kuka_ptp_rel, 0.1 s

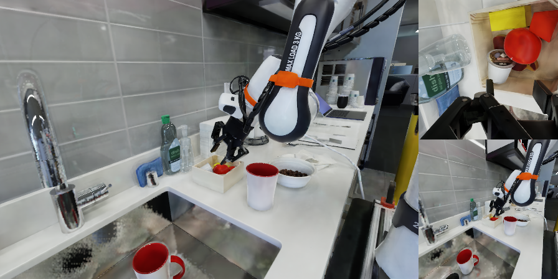R joints -13 8 4 -162 -17 205 -78, 493 -21 110, 56 4 -83, -82 10 -56, 50. Camera 100 446 372, 64 -70 -32, -74 -67 -4

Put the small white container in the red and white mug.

PTP_REL {A1 0.13, A2 0.64, A3 -0.04, A4 0.39, A5 0.28, A6 0.21, A7 -0.23}
GRIP(50.1)
